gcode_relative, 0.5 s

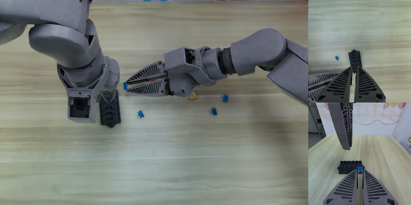R 278 -125 61, 12 83 -55, 99 -12 2, 15. L 246 -53 115, 0 -1 -100, 23 97 -1, 13. Base. Camera 35 -121 786, 25 -7 -96, -19 -98 2

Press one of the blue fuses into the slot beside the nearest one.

T1 G91 G1 X-19.9 Y29.5 Z9.6 A16.6 B-1.7 C-4.9 S13.4
T2 G91 G1 X-0.2 Y1.2 Z-2.5 A0.1 B0.1 C-0.1 S14.6
